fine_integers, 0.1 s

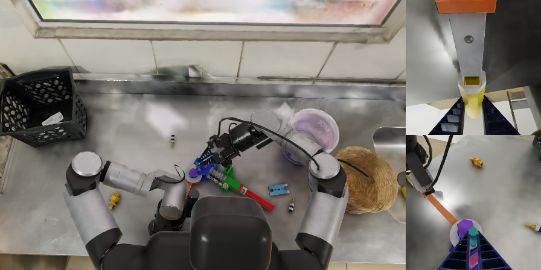R 368 38 100, -37 79 -49, 90 43 2, 11. L 79 158 20, -42 16 -89, -35 -94 0, 24. Camera 7 32 1181, 40 0 -92, 3 -100 1
36799,3772,9988,-11438,-18270,-6923,1144,7878,15778,2010,-29245,5289,7014,2391

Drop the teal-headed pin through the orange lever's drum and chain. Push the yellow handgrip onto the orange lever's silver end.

36715,3988,10258,-11413,-18217,-6962,0,7792,15802,1990,-29224,5250,7060,0
